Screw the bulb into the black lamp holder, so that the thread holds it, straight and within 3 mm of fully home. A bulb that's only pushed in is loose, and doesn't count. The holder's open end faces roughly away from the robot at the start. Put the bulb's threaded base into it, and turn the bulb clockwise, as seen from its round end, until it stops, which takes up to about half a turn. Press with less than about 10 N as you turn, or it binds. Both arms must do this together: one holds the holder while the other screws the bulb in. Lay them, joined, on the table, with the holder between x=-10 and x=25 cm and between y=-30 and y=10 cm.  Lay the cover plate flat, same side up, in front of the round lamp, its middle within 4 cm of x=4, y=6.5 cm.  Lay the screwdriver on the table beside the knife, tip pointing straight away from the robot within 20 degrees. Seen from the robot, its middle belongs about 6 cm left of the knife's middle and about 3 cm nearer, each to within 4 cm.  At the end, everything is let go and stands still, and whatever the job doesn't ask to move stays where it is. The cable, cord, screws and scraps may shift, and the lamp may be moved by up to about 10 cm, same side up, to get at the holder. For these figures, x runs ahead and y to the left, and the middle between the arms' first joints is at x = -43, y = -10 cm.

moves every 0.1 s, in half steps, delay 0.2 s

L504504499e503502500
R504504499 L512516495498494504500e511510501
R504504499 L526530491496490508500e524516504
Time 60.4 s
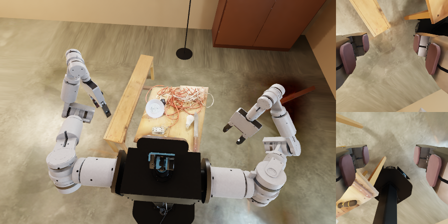C560 R610788371499600504565504424101e663729330 L391763404502600493571494430102e363721377

L541542487495488509500e535524505
L554552481495486512500e545530504
L567558474496484514500e555534504
L574564468497482515500e562538500
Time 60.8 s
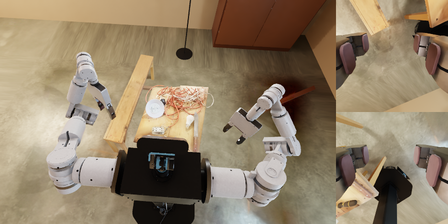C560 R610788371499600504565504424101e663729330 L399769402497600490577496436102e368724378

L582566461497482515500e568540498
L587566455500484516500e573542494
L590564449503484513500e574542489
L591560444505484512500e573540484
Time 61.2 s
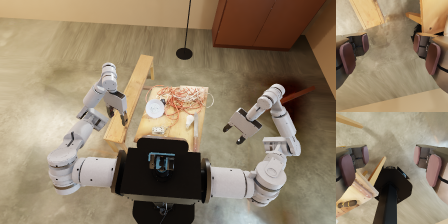C560 R610788371499600504565504424101e663729330 L416782395488598487585504448102e381732378

L588554441505484509500e571538483
L584548442505486506500e566534480
L576542445507488505500e560530479
L566532448508490504500e553524480
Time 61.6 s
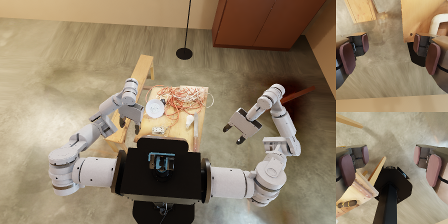C560 R610788371499600504565504424101e663729330 L436795383482598489591512460102e397739375

L554524456507492502500e543520483
L539518468503494500500e530514486
L520510481e516510492
L505504493e506504495
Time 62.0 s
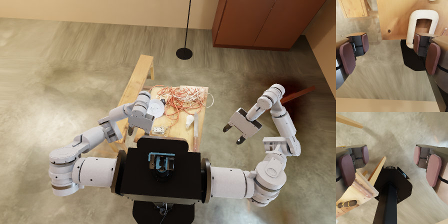C560 R610788371499600504565504424101e663729330 L449801373481598492593516467102e407744372

hold
hold
hold
hold
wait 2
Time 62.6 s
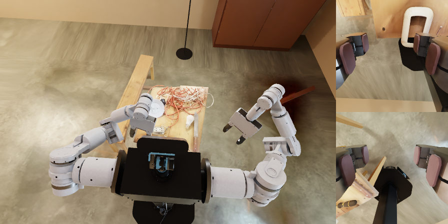C560 R610788371499600504565504424101e663729330 L451802371481598492593515468102e409745371

L500504503
L501508504502500499500
L499514506503502497500
L499520508503502497500
L498522510502500496500e477508501
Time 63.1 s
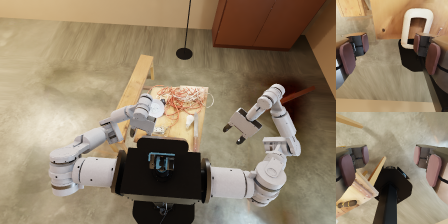C560 R610788371499600504565504424101e663729330 L451803372482598493594515468102e408745370

L496522508e479510497
L497522505
L498522501
L498518501
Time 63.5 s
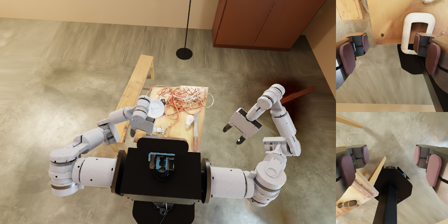C560 R610788371499600504565504424101e663729330 L451807374484599494594513468102e404747370

L497516503e502522483
L493512511502502499500e500522484
L493508514
L490504519500500497500
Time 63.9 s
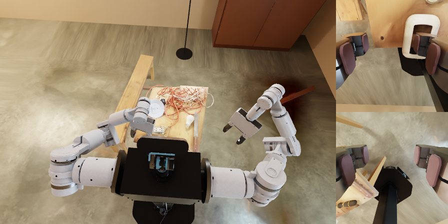C560 R610788371499600504565504424101e663729330 L451811375484599495594514467102e403750368

L485500523
L485500523500500497500e492510494
L486500524e495512491
L487502521500500497500
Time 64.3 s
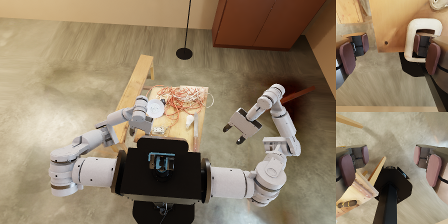C560 R610788371499600504565504424101e663729330 L448812379486599495594512467102e400751368

L488500523
L485500523502498499500
L485500523e491508495
L486500524500500497500e494508492
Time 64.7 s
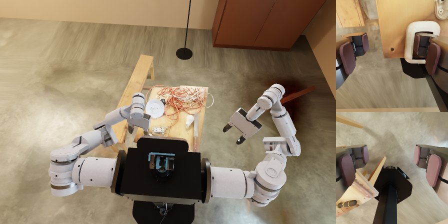C560 R610788371499600504565504424101e663729330 L446812384488599495594510467102e398752367

L488500523
L489500522503500497500
L488500523
L492500525
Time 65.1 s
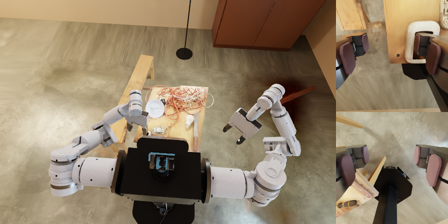C560 R610788371499600504565504424101e663729330 L443812389489599496594509467102e396752367

L497500525
L500498526e508498501
L503498526e511498501
L507500525
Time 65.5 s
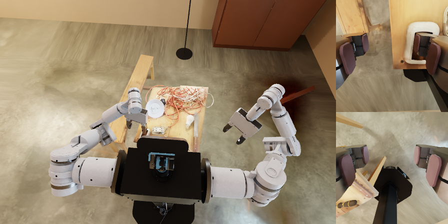C560 R610788371499600504565504424101e663729330 L442812394490599497594509467102e394751368

L506498526
L504498527
L504498527
L503498526
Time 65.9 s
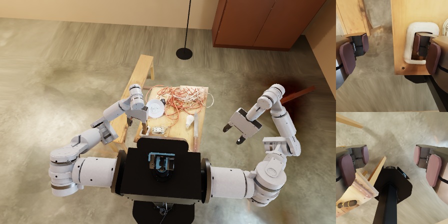C560 R610788371499600504565504424101e663729330 L443812400490599497594509467102e395748370

L503498526
L504498527
L504498527
L505498525
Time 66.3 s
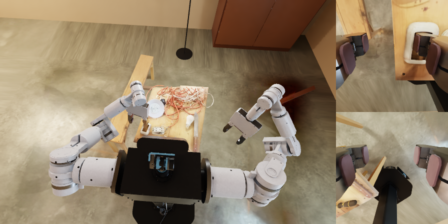C560 R610788371499600504565504424101e663729330 L444812405490599497594509467102e396745372

L503498523
L502498519
L502498512
L501492502
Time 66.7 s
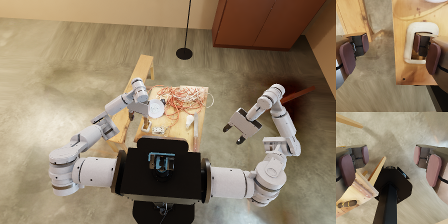C560 R610788371499600504565504424101e663729330 L445812410490599497594509467102e397742374

L499484496
L497472497
L500462500
L509446508503500495500
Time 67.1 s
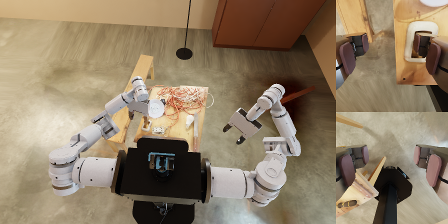C560 R610788371499600504565504424101e663729330 L445809411490599497594509467102e398740375

L517434514505500491500
L518430519507500489500
L518430519507502489500
L518430519507502489500
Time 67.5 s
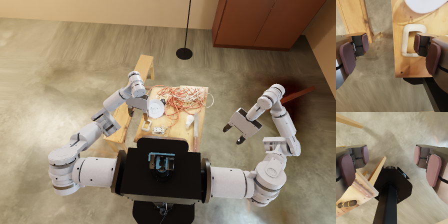C560 R610788371499600504565504424101e663729330 L447798413494600499594506468102e399736377

L518430519507500489500e496460517
L510460510503500495500e495472512
L500488503
hold
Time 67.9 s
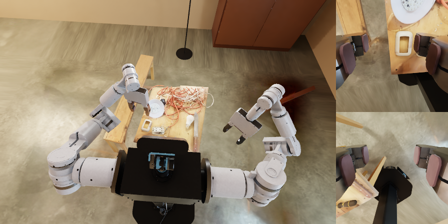C560 R610788371499600504565504424101e663729330 L451783416501600504594500466102e399729379

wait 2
L513502510502496499500e506498501
L548508530503490495500e517490502
L585516557504484489500e531478506
L611520585507478486500e543470506
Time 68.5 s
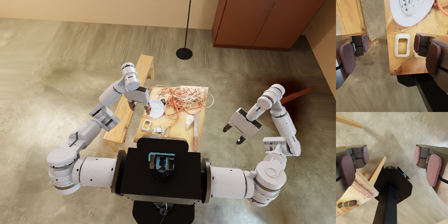C560 R610788371499600504565504424101e663729330 L453783418503600505595499469102e400727380

L615524605511472488500e551462505
L610522619515472487500e554458502
L591518624518476490500e551460499
L568514615518480493500e547462498
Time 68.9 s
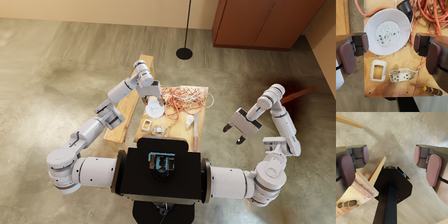C560 R610788371499600504565504424101e663729330 L477788438512598513599490486102e408721381

L546508591515484496500e536472496
L523504553509490498500e522482498
L508500519e506494501
hold
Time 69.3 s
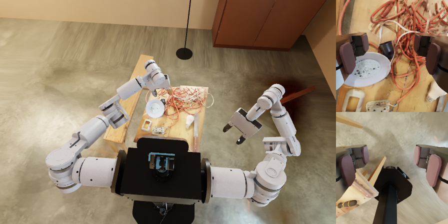C560 R610788371499600504565504424101e663729330 L491790460514595526599486499102e417714381

hold
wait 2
R497500505500494500500 L500504500500500500463
R493500511500488500500 L498508501500502500463
R492498512500482500500e478516518 L500516503497502500500
